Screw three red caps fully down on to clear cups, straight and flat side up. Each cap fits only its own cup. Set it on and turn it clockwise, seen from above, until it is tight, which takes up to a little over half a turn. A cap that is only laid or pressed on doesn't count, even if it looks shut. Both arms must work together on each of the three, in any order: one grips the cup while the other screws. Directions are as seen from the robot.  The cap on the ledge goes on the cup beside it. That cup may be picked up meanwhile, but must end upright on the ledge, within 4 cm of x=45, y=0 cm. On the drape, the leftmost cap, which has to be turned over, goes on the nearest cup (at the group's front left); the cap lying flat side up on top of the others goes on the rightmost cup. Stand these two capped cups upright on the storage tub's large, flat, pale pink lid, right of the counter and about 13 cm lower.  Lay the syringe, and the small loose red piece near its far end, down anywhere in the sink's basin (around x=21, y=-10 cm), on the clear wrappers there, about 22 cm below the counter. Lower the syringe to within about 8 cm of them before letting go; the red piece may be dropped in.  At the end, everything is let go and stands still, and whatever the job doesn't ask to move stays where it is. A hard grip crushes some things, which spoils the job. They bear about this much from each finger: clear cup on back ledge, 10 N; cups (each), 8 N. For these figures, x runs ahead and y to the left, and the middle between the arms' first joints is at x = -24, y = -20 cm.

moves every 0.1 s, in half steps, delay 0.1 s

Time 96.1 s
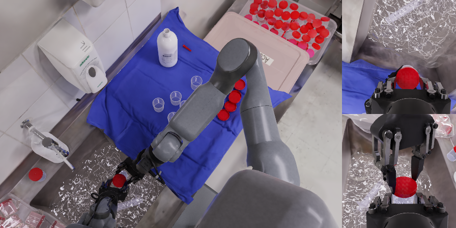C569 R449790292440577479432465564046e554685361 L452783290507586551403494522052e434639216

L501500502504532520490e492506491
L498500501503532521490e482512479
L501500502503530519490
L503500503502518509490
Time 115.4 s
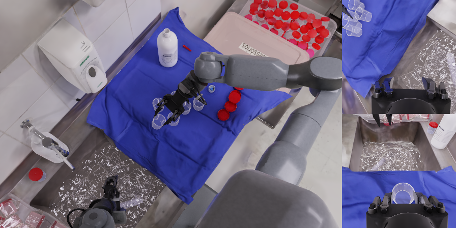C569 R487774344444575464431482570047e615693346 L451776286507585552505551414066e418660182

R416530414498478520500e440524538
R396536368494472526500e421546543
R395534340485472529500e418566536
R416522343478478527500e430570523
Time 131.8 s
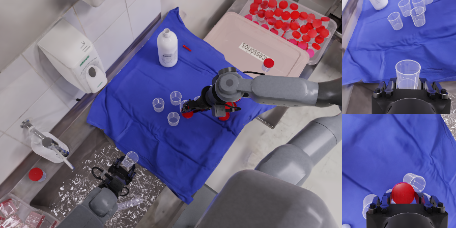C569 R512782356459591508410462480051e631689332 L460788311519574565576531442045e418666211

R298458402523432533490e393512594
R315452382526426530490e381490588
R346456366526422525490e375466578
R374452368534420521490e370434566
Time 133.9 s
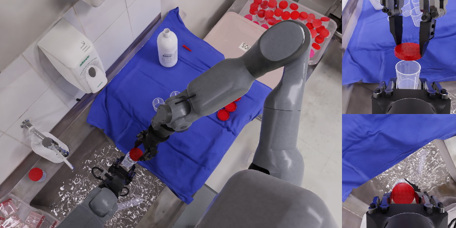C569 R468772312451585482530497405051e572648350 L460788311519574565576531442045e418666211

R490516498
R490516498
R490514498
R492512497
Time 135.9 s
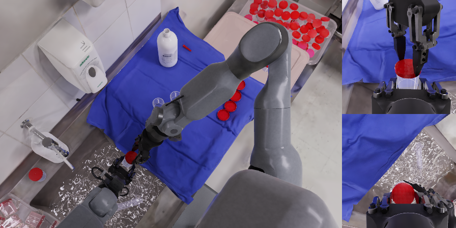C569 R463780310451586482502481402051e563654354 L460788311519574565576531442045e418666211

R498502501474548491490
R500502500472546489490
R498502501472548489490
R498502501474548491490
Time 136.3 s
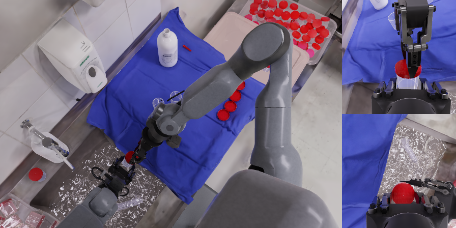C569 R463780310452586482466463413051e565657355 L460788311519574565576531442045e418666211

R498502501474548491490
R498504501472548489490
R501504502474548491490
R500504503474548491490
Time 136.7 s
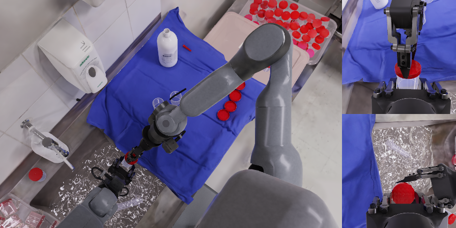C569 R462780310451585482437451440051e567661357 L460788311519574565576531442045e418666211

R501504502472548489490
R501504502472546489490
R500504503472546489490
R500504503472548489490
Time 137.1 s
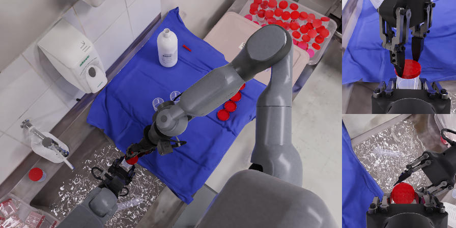C569 R462780310451585482418448476051e569665358 L460788311519574565576531442045e418666211

R500502500474548491490 L501498502500500500509
R499502498474548491490
R499502498472548489490
R500500497471546491490
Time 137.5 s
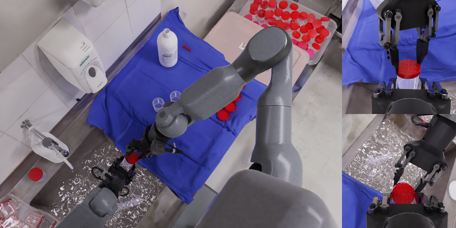C569 R462780310452586483413454517051e571669359 L460788311519574565576531442046e418666211

R497498497472546492490
R499500498472548492490
R499500496472548492490
R500500497471548491490e501506502
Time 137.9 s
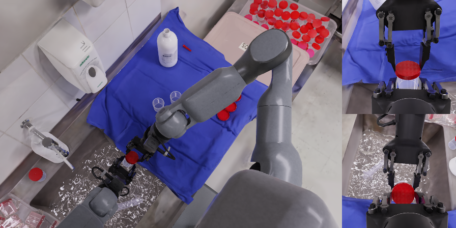C569 R462781311452586483423467555051e573674360 L460788311519574565576531442046e418666211

R500498497471546491490e497496500
R500500500475546490490
R500500500475546490490
R499500496472546492490
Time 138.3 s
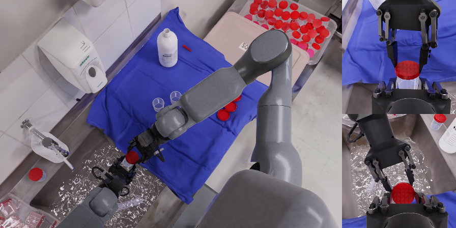C569 R462780311452586483447486584051e573676360 L460788311519574565576531442046e418666211

R499500496471546491490e493486498
R500500497471546491490e487472498
R499498498474546491490
R500498497474546491490
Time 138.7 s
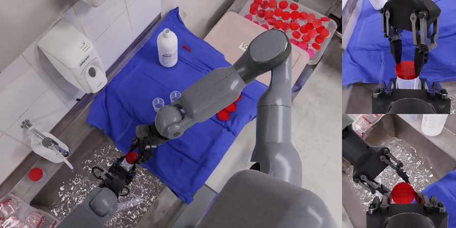C569 R462781311452586483479508598051e573675360 L460788311519574564576531442046e418666211

R499498496474546491490
R499498496472548492490e493490498
R499498496471546491490e493488498
R500500497485524495490
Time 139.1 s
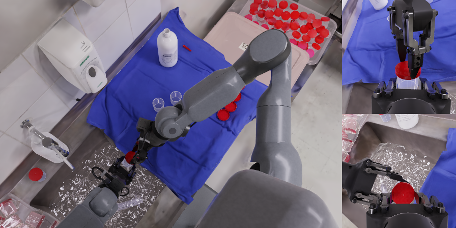C569 R462780311452586483516528595051e573675360 L460788311519574564576531442046e418666211

R497500497497506500490
R499500496
R500500494
R500500494
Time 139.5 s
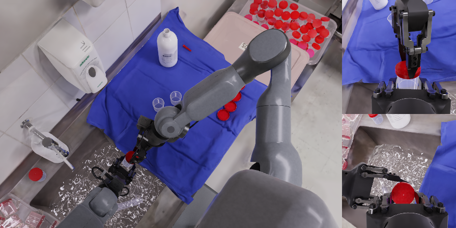C569 R462780311452586483522531592051e572674360 L460788311519574565576531442046e418666211

R499498496
R499500496
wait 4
L502500499502500499523
L500500500500500500523
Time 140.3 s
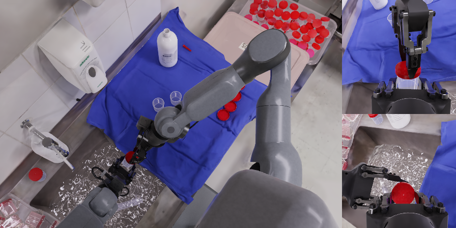C569 R462781311452586483522531592051e572674360 L460788311519574565576531442049e418666211

L500500497500500500516
R498498504
R500498503
hold
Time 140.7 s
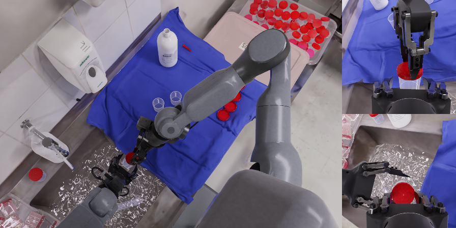C569 R462781310452586482522531592051e572674360 L460788311519574565576531442068e418665210

hold
L494480481
L490460464
L488450458
L489452457
L476462450495494497500
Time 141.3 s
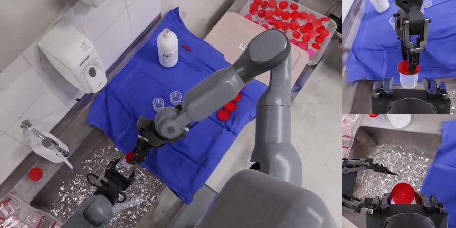C569 R462780310452586482522532592051e572674360 L458780304519573565576531443068e418660201

L463472447492488494500
L460478450492488494500
L460478450491488492500
L459476448491486492500
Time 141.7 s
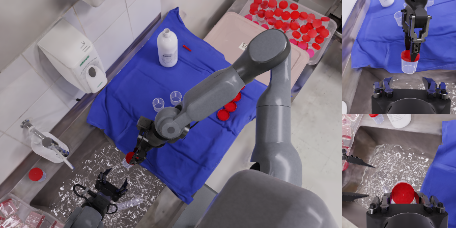C569 R462780310452586483522531592051e572674360 L451774294519576562581524447068e420654188

L457476453492486494500
L460478450491488492500
L459476448491486492500
L457478453492486494500
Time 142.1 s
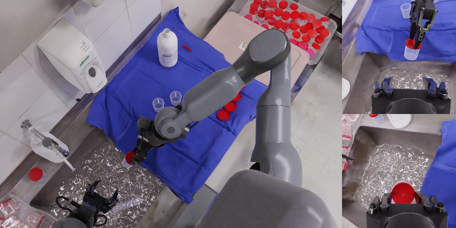C569 R462780310452586483522531592051e572674360 L443769283518579559587515453068e423651175

L457476453491488492500
L456476451489486493500
L454476458492486497500
L472486474496492495500
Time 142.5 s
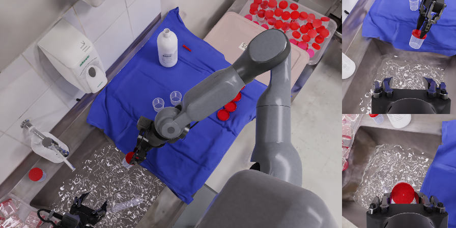C569 R462780310452586483522531592051e572674360 L436765273517582554592507460068e428648164

L475490480497494497500
L475490477495492497500
L475488477496492498500
L479490481497494497500
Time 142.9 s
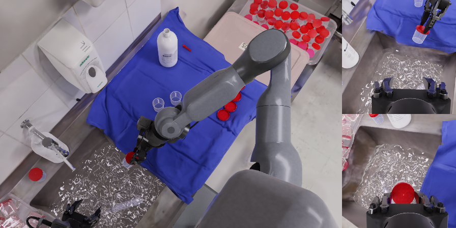C569 R462780310452586483522531592051e572674360 L431763268517584552593503465068e430648159

L484492485
L482494489497496500500
L485494489
L488494489499496498500
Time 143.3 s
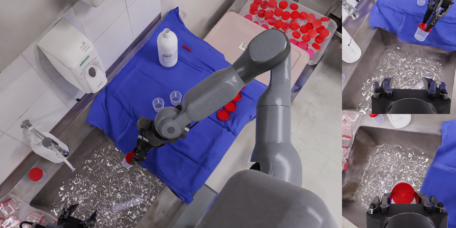C569 R462780310452586483522531592051e572674360 L429761265517584551594501467068e432648156

L488494489
L487496490499496498500
L490498495
L494498500
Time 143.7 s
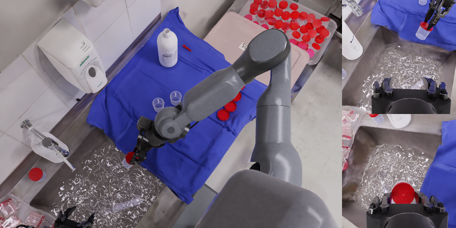C569 R462780310452586483522531592051e572674360 L427760263517584551595500469068e432647155

L497500500
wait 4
R497500503498500501490e503504500
R491496508494504505490e514512501
R483492517487506509490e533524501
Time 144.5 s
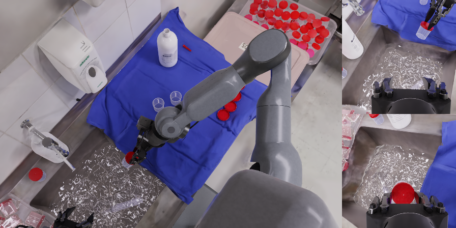C569 R461780311451585482522532592051e573675360 L427760263517584551595500469068e432647155

R479490534483510514490e550538500
R479490555480514517490e567546495
R489490573477518519490e580552489
R502492598480522523490e595552479
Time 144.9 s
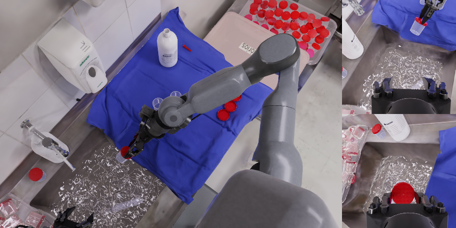C569 R456777317440576475523546586051e584682359 L427760263517584551595500469068e432647155

R527496621480524523490e607550469
R555500642481528521490e617542455
R588506662487530519490e621532441
R624512667492530515490e622520427
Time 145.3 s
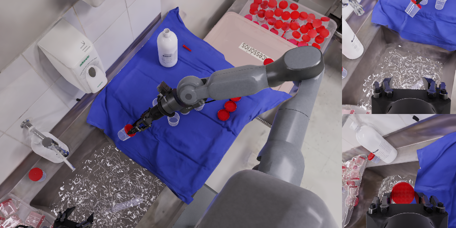C569 R462774341424561476525561575051e604691352 L427760263517584551595500469068e432647155

R661516667496530511490e620504416
R699516659500530506490e614486405
R725508644501528502490e605472398
R744498626505526496490e591456394
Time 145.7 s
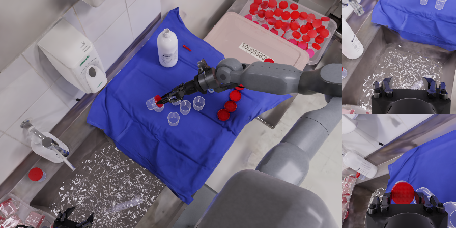C569 R494775371416553489531565569051e627691336 L427760263517584551595500469068e432647155

R756486603506524492490e577444393
R755470574508522488490e562434394
R747458552508520485490e546428397
R727446529505516485490e533428406
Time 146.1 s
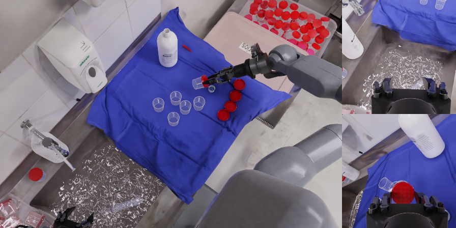C569 R542770388418557502543560567051e641680316 L427760263517584551595500469068e432647155

R702440515505514485490e519432418
R671438504505512485490e510436428
R636444497504510486490e503446442
R598454495502508490490e501460457
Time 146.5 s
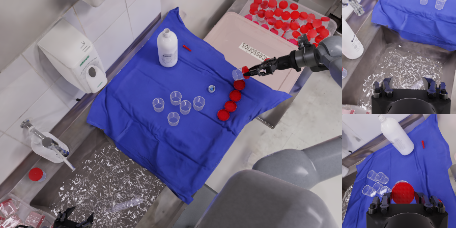C569 R579758390424564510554553566051e645668301 L427760263517584551595500469068e432647155

R557472496500504494490e499476477
R524488498e499490490
R504496499
hold
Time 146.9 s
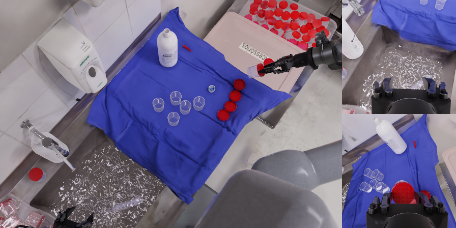C569 R589753389427567513557550565051e645664297 L427760263517584551595500469068e432647155

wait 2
R509514508499500493490e496500511
R534556531497498479490e486500546
R566606559497492460490e469504593
R589648577496486443490e452516628
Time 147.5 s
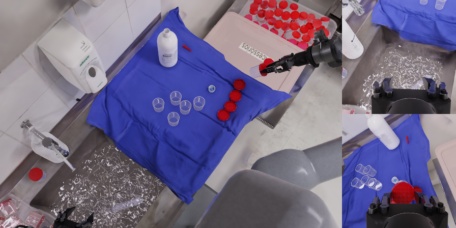C569 R595761393435575512562544565051e643664302 L427760263517584551595500469068e432647155

R605670584495484436490e438536643
R610676577494480434490e428558643
R611670563494478437490e425574627
R597650546493478446490e431582604
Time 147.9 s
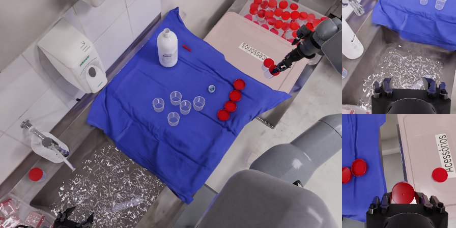C569 R619793409474597505568515572051e632671327 L427760263517584551595500469068e432647155

R576620527493482458490e445576574
R543578513495488475490e465552543
R514534504498494491490e484524519
R503510503
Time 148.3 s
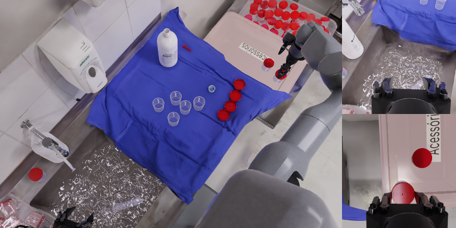C569 R633813414500600499562501578051e622683340 L427760263517584551595500469068e432647155

hold
hold
hold
hold
hold
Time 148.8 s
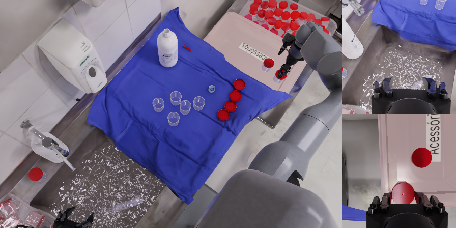C569 R634813415500600500562500579051e622684341 L427760263517584551595500469068e432647155

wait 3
R500512500
R500524500
R500530497
R500532497
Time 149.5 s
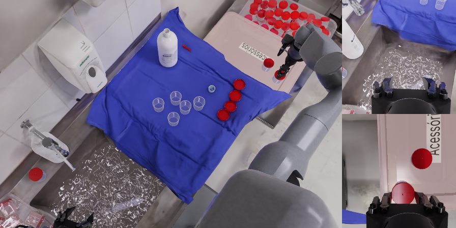C569 R633816415499600500562500579051e621685342 L427760263517584551595500469068e432647155

R500530497
R502530496
R502520496
R503514497
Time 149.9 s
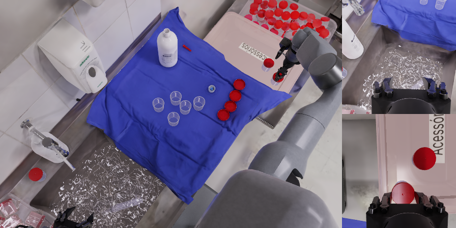C569 R633822415499600500562500579051e619689344 L427760263517584551595500469068e432647155

R502510499
R502506499499500498518
R502502499499500498518
R502500499500500500515
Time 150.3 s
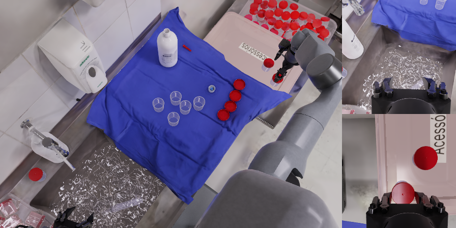C569 R633824415500600500561500579057e618690344 L427760263517584551595500469068e432647155

R500500497500500500505
hold
hold
hold
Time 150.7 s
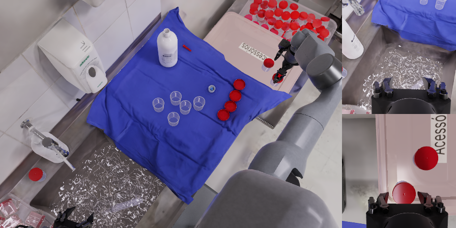C569 R633824415500600500561500579067e618690344 L427760263517584551595500469068e432647155

R502488499
R502476499
R500468503
R497466503
R497468503
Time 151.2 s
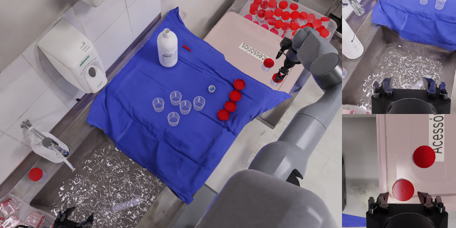C569 R634819415501600500561500579067e620687343 L427760263517584551595500469068e432647155

R497468503
R497472503
R496484501
R496494501
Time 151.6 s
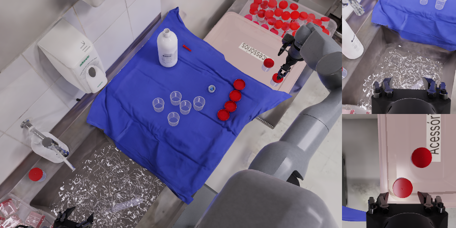C569 R634814415500600500561500579067e621684341 L427760263517584551595500469068e432647155

hold
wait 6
R475500514501500504500e500504500
R410492548509496516500e500516503
R330474590518492530500e495528507
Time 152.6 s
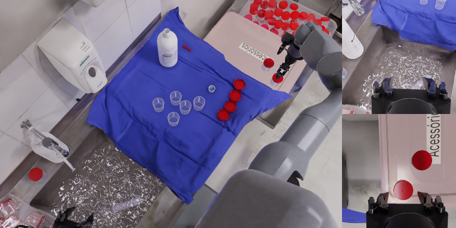C569 R630813417498600501561501579067e621684341 L427760263517584551595500469068e432647155

R274446617525490539500e491534511
R259416621528488542500e485534513
R295404604524490537500e483528514
R364422569516494525500e486518512
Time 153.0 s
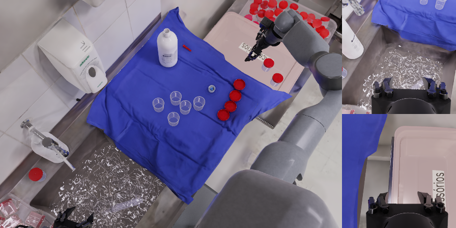C569 R590801438473595515555502583067e620690343 L427760263517584551595500469068e432647155

R441462532508498509500e492508506
R485490510
hold
hold
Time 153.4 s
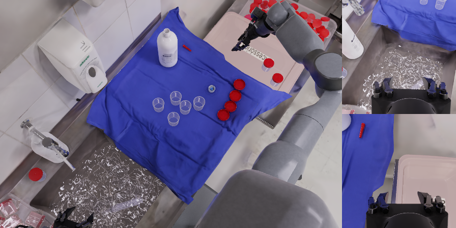C569 R578794444466592520554502584067e618692344 L427760263517584551595500469068e432647155

hold
R433506502501490504500e480512514
R290502503503472510500e434532543
R170478498507456515500e391538567
R255474491505466512500e418522546
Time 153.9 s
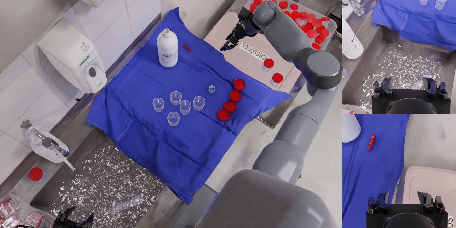C569 R554794445462591518544501590067e612695348 L427760263517584551595500469068e432647155

R340468492506478508500e442508528
R444484503506492500500e478502511
R466492497
hold
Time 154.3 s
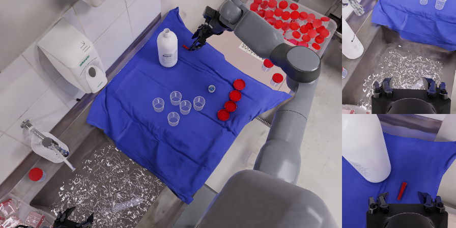C569 R525789443455588515530500595067e601697354 L427760263517584551595500469068e432647155

R504500502
R504500502
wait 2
R495510504499494498460
R487518503499488498460
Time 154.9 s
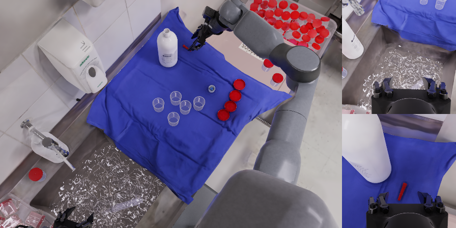C569 R525790444455588514530500595062e600697354 L427760263516584551595500469068e432647155

R481518503500488500468
R484524500500494500486
R490528501500498500495
R487532500
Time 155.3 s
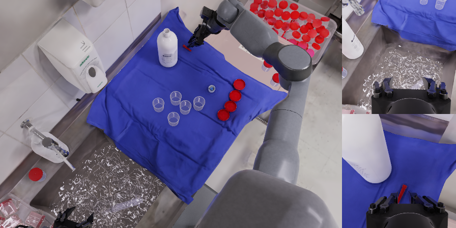C569 R522793445455588512525500597025e596699356 L427760263516584551595500469068e432647155

R487532500
R489522499
R493514498
R494510500
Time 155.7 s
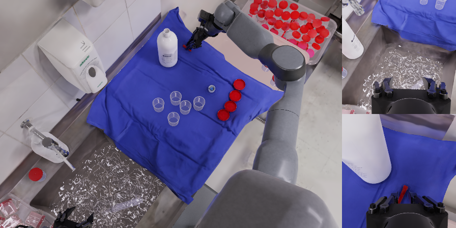C569 R521798445455589512525500597024e593701357 L427760263516584551595500469068e432647155

R497508500500500500476
R496504498500500500476
R497502497500500500486
R497502497500500500493
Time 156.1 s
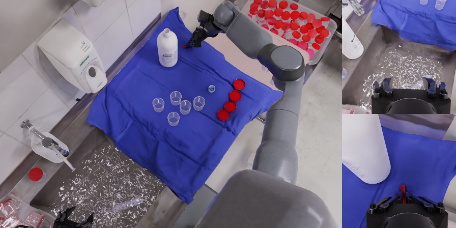C569 R520798445455588512525500597008e592701357 L427760263516584551595500469068e432647155

R499502498498500501493
R500502497498500501493
R500490497
R497476497
